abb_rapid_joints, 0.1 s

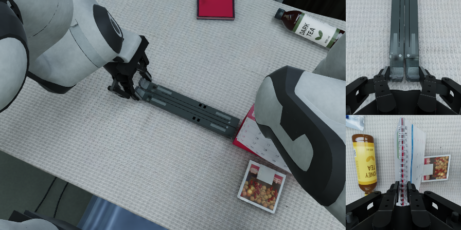R joints 1 -3 9 -142 1 140 57, 459 -169 179, 0 0 -100, -100 4 0, 13. L joints -1 21 2 -138 -55 146 97, 460 205 29, 0 -45 -89, -100 2 -1, 49. Camera 128 -34 885, 32 14 -94, 41 -91 0
T_ROB_R: MoveAbsJ [0.8,-2.7,9.4,-142.4,0.9,139.6,56.5], vmax, fine, tool0;
T_ROB_R: g_MoveTo 13.3;
T_ROB_L: MoveAbsJ [-0.6,21.2,1.6,-138.0,-54.5,145.7,96.7], vmax, fine, tool0;
T_ROB_L: g_MoveTo 48.7;

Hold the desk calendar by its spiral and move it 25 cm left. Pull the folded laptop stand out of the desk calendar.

T_ROB_R: g_MoveTo 0.2;
T_ROB_L: MoveAbsJ [1.0,20.7,2.7,-138.3,-53.0,144.2,97.9], vmax, fine, tool0;
T_ROB_L: g_MoveTo 8.7;
